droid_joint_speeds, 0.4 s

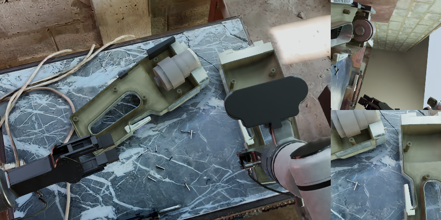R joints 68 69 -119 -132 -102 -109 280, 291 -186 70, 35 -11 -93, -2 -99 11, 43. L joints -20 -101 79 74 60 89 -194, 328 50 161, 11 -99 -1, 14 1 99, 46. Camera 119 21 790, 36 -10 -93, -26 -96 0

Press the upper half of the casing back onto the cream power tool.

[-0.16, 0.07, -0.19, 0.01, -0.33, 0.11, -0.11, 0.28, 0.00, 0.00, 0.00, 0.00, 0.00, 0.00, 0.00, 0.26]
